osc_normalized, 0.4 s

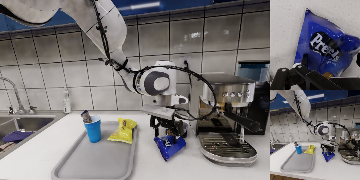R 525 -337 38, -8 0 -100, 47 88 -3, 87. Camera -3 -337 414, 94 22 -25, 21 -97 -7

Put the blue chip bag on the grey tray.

[-0.012, 0.027, 0.001, 0.003, 0.031, 0.696, -1.00]
